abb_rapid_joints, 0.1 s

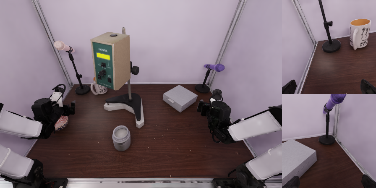R joints 20 84 17 55 39 5, 356 -385 149, 93 -34 -16, -34 -94 7, 90. L joints 2 83 18 53 -4 12, 379 423 142, 97 11 -22, 6 -98 -21, 94. Camera -166 -3 641, 77 0 -63, 0 -100 0
T_ROB_R: MoveAbsJ [19.7,84.0,16.7,55.3,39.2,4.5], vmax, fine, tool0;
T_ROB_R: g_MoveTo 90.0;
T_ROB_L: MoveAbsJ [1.9,83.1,17.7,53.0,-4.4,11.6], vmax, fine, tool0;
T_ROB_L: g_MoveTo 94.2;

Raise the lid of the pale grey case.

T_ROB_R: MoveAbsJ [28.3,89.7,28.8,37.0,52.0,18.5], vmax, fine, tool0;
T_ROB_R: g_MoveTo 89.5;
